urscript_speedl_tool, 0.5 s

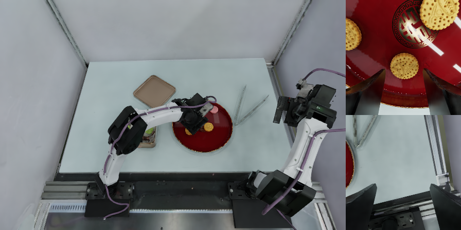R 427 738 397, 15 82 55, 96 0 -27, 85. L 59 926 473, 30 92 26, 63 1 -77, 59. Camera 967, -3 86 51, 100 3 0

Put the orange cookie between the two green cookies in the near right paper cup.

speedl(in_tool([0.000, 0.000, 0.000, 0.00, 0.00, 0.00]), a=5) # right
rq_move(0) # right
speedl(in_tool([-0.008, 0.000, 0.017, 0.00, 0.00, 0.00]), a=5) # left
rq_move(76) # left
